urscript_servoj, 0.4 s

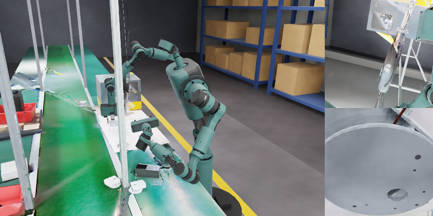R joints 41 111 75 67 6 46 -79, 612 -292 85, 0 -29 -96, 100 -2 0, 65. L joints 32 65 -26 -103 77 -31 51, 428 16 214, 0 -99 -15, 98 3 -18, 86. Base. Head 6 63. Camera 557 1583 860, -14 -93 -34, -99 15 0
servoj([0.7105, 1.9374, 1.3027, 1.1705, 0.1091, 0.7953, -1.3805]) # right
rq_move(63) # right
servoj([0.5555, 1.1282, -0.4617, -1.8029, 1.3374, -0.5390, 0.8843]) # left
rq_move(1) # left
set_base([0.000, 0.000, 0.0000])
set_head([0.0969, 1.0978])

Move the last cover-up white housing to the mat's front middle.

servoj([0.8096, 2.0036, 1.3702, 1.4588, 0.2053, 0.6322, -1.3524]) # right
rq_move(183) # right
rq_move(0) # left
set_base([0.000, 0.000, -0.0001])
set_head([0.0966, 1.0965])
